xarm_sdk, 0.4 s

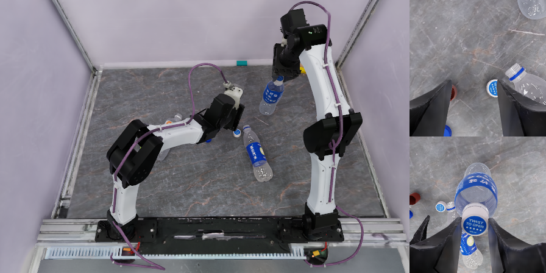R 460 -217 247, 47 2 -88, -8 -100 -6, 29. L 401 -55 101, 73 -41 -54, -49 -87 0, 51. Camera -167 14 948, 49 3 -87, 0 -100 -3
right.set_servo_cartesian([459.8, -217.0, 247.0, -176.2, -27.7, -6.2])
right.set_gripper_position(290)
left.set_servo_cartesian([401.2, -55.3, 100.9, -179.9, -57.0, -29.4])
left.set_gripper_position(508)

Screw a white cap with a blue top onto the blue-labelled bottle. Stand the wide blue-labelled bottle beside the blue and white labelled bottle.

right.set_servo_cartesian([455.0, -226.0, 210.5, -179.2, -24.1, 6.2])
right.set_gripper_position(178)
left.set_servo_cartesian([362.6, -2.3, 73.3, -187.7, -29.7, -1.2])
left.set_gripper_position(506)
